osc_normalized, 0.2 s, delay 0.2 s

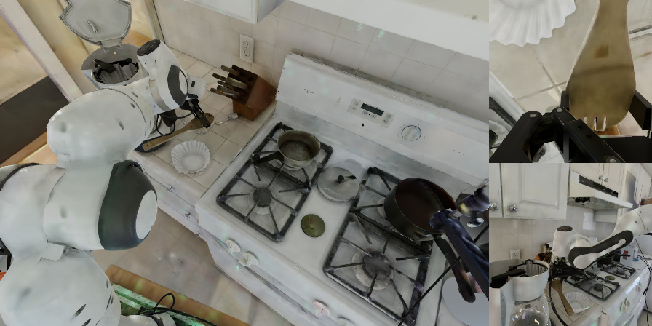R 679 128 103, 25 -19 -95, 60 80 0, 63. Camera 133 -242 779, 52 19 -83, 35 -94 0

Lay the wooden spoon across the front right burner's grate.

[0.002, 0.002, -0.002, 0.000, 0.000, 0.000, 0.49]
